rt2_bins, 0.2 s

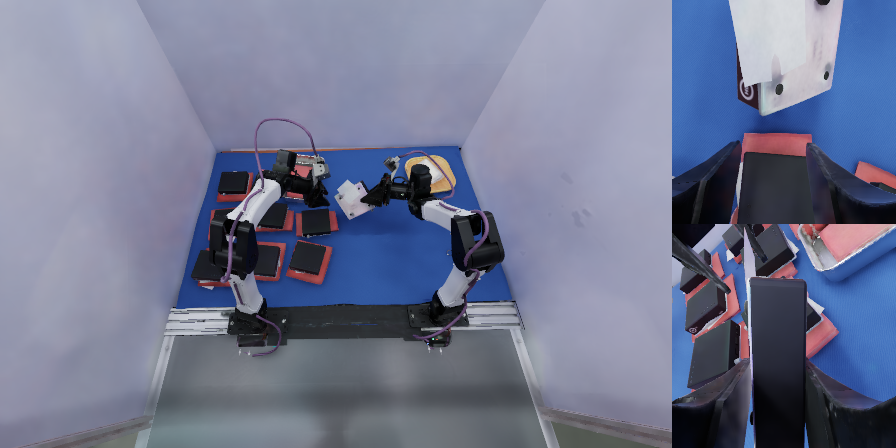R 389 -74 172, 28 95 -14, 77 -31 -56, 32. L 392 62 172, 10 -88 -47, -99 -15 6, 46. Camera -140 45 955, 47 -1 -88, -4 -100 0

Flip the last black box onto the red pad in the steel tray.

0 115 135 134 121 103 143 208 114 130 142 126 127 123 93
